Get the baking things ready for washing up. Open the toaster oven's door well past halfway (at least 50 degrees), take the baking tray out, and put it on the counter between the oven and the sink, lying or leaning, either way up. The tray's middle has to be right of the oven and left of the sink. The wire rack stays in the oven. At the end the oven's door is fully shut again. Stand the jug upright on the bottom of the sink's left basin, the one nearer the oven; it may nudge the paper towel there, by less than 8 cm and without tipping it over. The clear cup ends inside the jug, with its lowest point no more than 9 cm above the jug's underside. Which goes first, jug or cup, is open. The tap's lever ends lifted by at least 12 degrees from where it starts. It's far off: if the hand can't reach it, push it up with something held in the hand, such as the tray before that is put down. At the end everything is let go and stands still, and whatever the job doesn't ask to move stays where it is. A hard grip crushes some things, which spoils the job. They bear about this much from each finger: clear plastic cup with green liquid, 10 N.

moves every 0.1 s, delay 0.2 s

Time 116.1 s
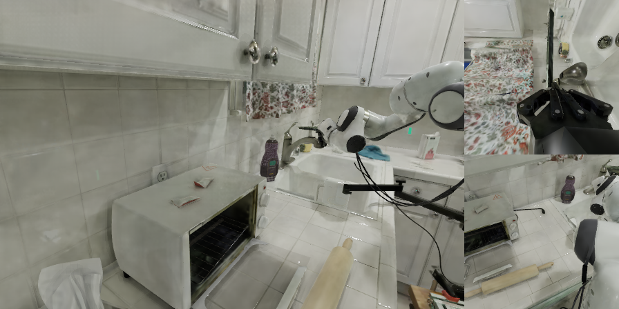C517 R610555547495506600501600494004e640507385

R500498503
R499499503
R499499503
R499500502
R499500502
R499500502
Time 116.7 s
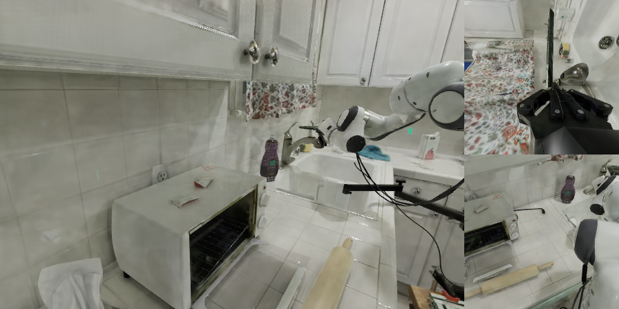C517 R610554547495505600501600495004e640507385

R499501502
R499501502
R499502502
R499502502
R498495488
R497487475
R497483467
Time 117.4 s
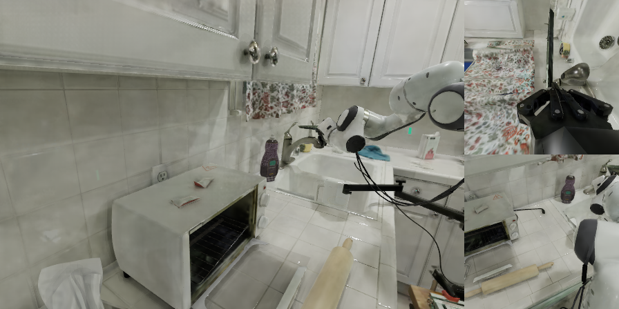C517 R610554548495505600501600495004e640507385

R495482454497499500496
R494484445495498500496
R494487440493497499496
R492493436491496498496
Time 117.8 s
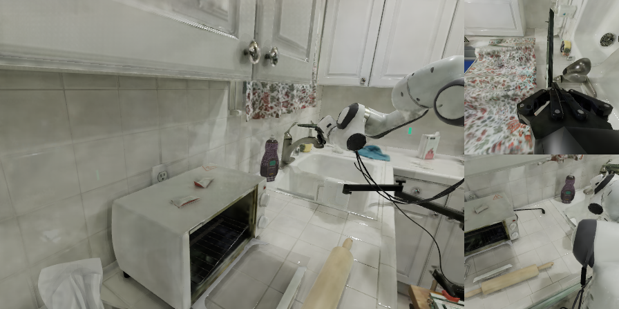C517 R607551543493505600500600495004e640503381

R490497435490495498496
R489499434489495497496
R493500447491496497496
R492501447491496496496
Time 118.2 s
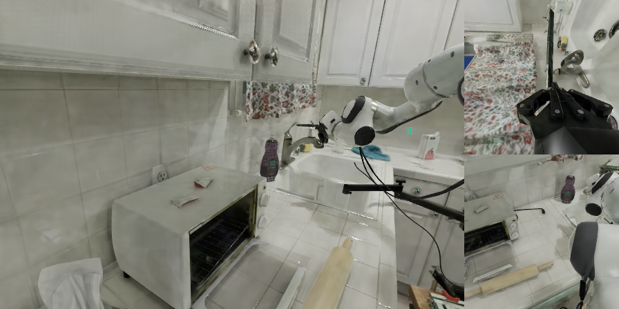C517 R602548530489511599500599489004e641496371

R491502446491496496496
R488503442490495496496
R491501451492496497496
R490501450492496497496
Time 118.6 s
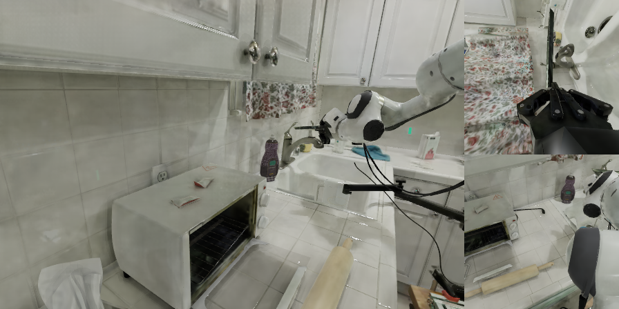C517 R598548518484519597502598481004e643491363

R488503448492496497496
R485505444492495497496
R488504452494496497496
R488505451494496497496
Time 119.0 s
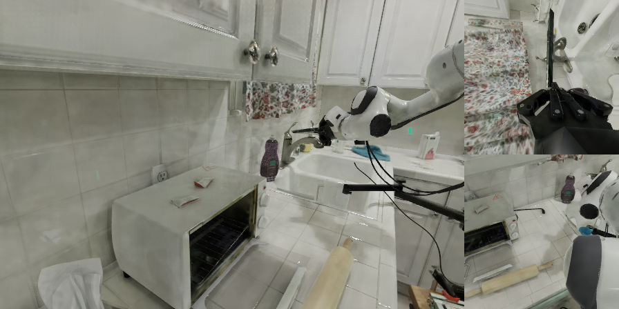C517 R593549507480526595504597475004e644488357

R487507450494496497496
R484510446493495497496
R488507455495496497496
R487508454496496497496
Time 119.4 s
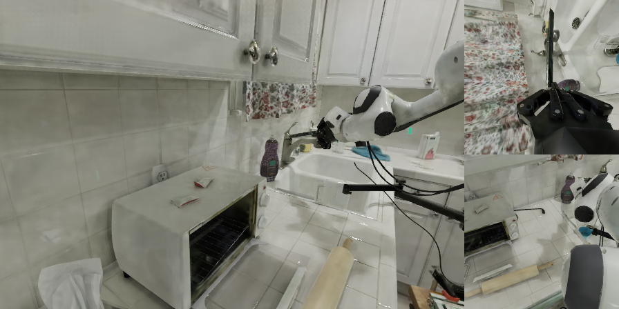C517 R588551497476531592507595470004e646486351

R486511453496496497496
R483514449496495497496
R487510458497496498496
R487511458498497498496
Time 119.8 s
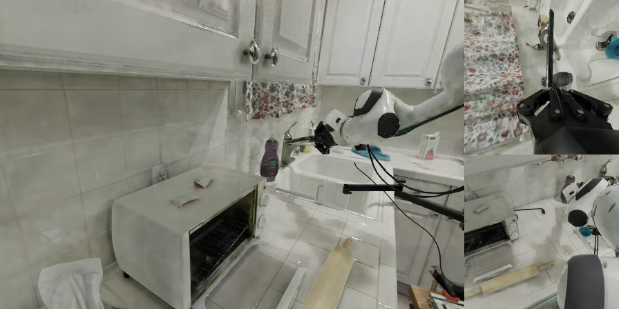C517 R582555487473535590509594466004e647485347

R486513459498497498496
R483516456499497498496
R488511463500498498496
R488512463500498498496
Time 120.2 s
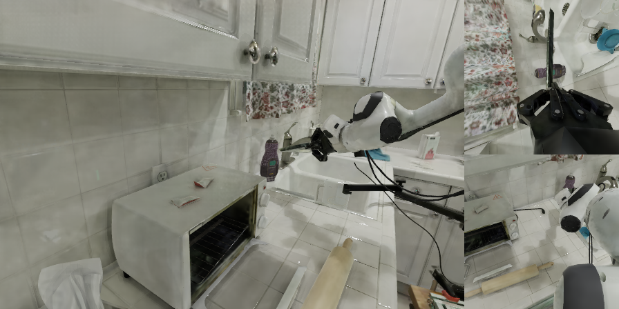C517 R576560478469538587511592463004e647484344

R488513462500498498496
R485515459500498498496
R490510465
R489511464501498499496
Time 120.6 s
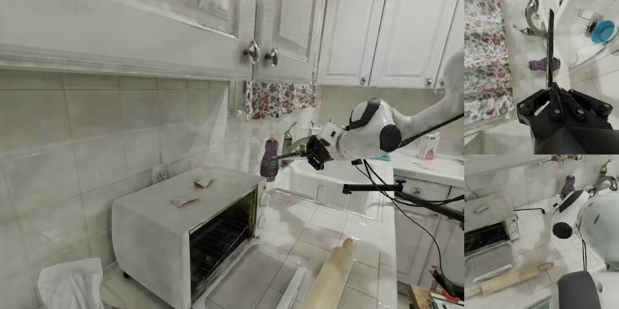C517 R569566469466540585514592462004e647484341

R488512463501498499496
R485515459501498499496
R490510466
R489511465500499500496
